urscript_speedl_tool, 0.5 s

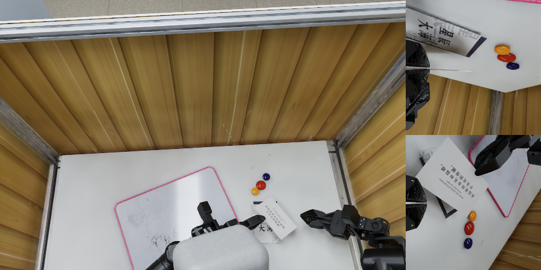R 342 1241 266, -72 60 33, 42 0 91, 0. L 196 1242 257, 84 38 39, 29 -92 27, 1. Camera 1320, -1 90 43, 100 1 0

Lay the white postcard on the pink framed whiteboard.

speedl(in_tool([0.000, 0.001, -0.001, 0.00, 0.00, 0.00]), a=5) # right
rq_move(255) # right
speedl(in_tool([-0.002, -0.001, 0.000, 0.00, 0.00, 0.00]), a=5) # left
rq_move(255) # left
